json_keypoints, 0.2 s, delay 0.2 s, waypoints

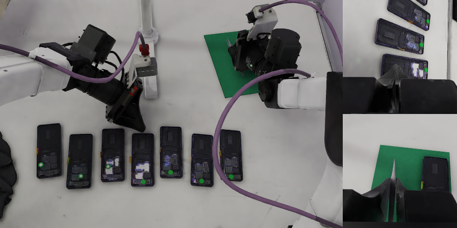R 521 -249 55, 88 29 -37, 31 -95 -1, 8. L 291 -9 60, -24 -84 -48, -83 -7 55, 0. Camera -2 4 722, 44 -11 -89, -2 -99 11
{"right": {"points": [415.4, -283.3, 99.9, 516.9, -235.4, 55.3, 525.6, -262.3, 55.1]}, "left": {"points": [320.6, 91.6, 117.3, 283.0, -10.1, 65.1, 299.6, -8.7, 54.1]}}

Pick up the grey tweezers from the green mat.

{"right": {"points": [415.4, -282.3, 99.4, 519.2, -239.2, 56.4, 525.2, -258.3, 56.3]}, "left": {"points": [321.0, 91.5, 117.6, 283.1, -9.7, 64.5, 299.8, -8.3, 53.5]}}
